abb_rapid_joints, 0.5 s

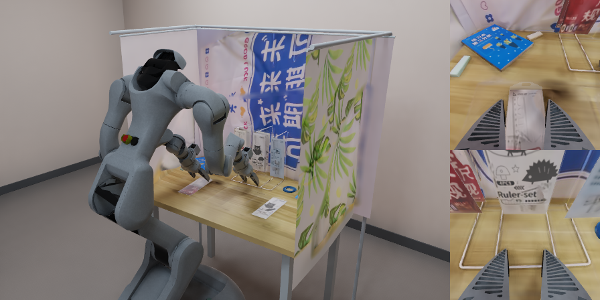R joints -39 7 -25 -87 29 -56 -39, 595 14 18, 61 7 -79, 9 -100 -1, 67. L joints 76 10 3 -131 -37 60 39, 436 241 32, 62 12 -77, 18 -98 0, 82. Camera -992 -1146 915, 72 61 -34, 65 -76 0
T_ROB_R: MoveAbsJ [-38.8,6.5,-25.1,-86.8,29.4,-55.8,-38.6], vmax, fine, tool0;
T_ROB_R: g_MoveTo 66.7;
T_ROB_L: MoveAbsJ [75.8,9.6,3.2,-131.0,-37.5,59.8,39.0], vmax, fine, tool0;
T_ROB_L: g_MoveTo 82.0;

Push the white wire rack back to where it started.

T_ROB_R: MoveAbsJ [-38.4,5.6,-26.2,-86.4,30.8,-55.1,-39.5], vmax, fine, tool0;
T_ROB_R: g_MoveTo 65.7;
T_ROB_L: g_MoveTo 81.6;
